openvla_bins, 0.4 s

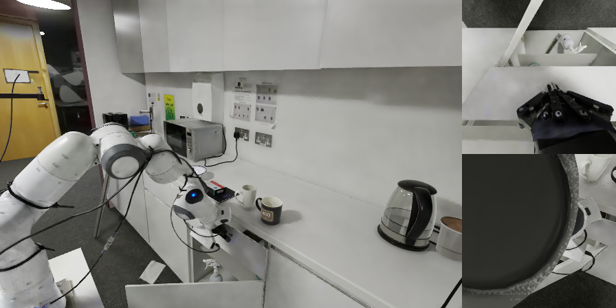R -14 402 1061, 37 72 59, -70 -20 68, 1. Camera 578, 2 -95 -30

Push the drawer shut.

132 127 132 128 128 128 3
